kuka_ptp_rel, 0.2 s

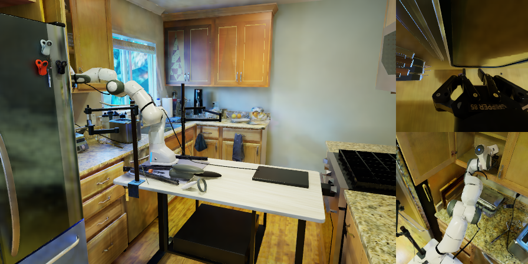R joints 6 41 15 -45 -32 139 27, 898 193 532, 83 1 -55, 0 100 2, 38. Camera -934 1558 578, 36 -91 -20, -93 -37 0

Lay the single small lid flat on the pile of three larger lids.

PTP_REL {A1 -0.79, A2 -4.64, A3 -0.46, A4 -8.27, A5 -1.11, A6 3.48, A7 2.86}
GRIP(37.7)
